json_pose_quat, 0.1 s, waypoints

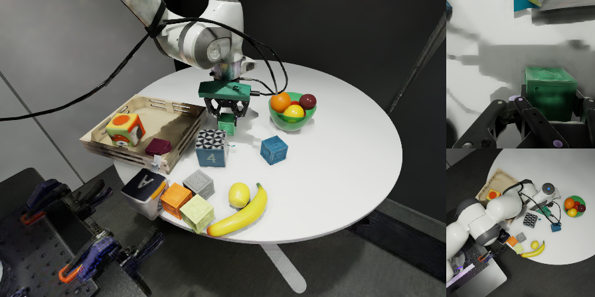R 676 -51 36, 0 1 -100, -45 89 1, 54. Camera 207 -415 478, 56 46 -69, 61 -79 -3
{"arm": {"position": [0.676, -0.051, 0.036], "rotation": [0.001, -0.233, 0.972, 0.005], "gripper": 0.054}}

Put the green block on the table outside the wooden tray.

{"arm": {"position": [0.675, -0.051, 0.037], "rotation": [0.001, -0.233, 0.973, 0.005], "gripper": 0.072}}
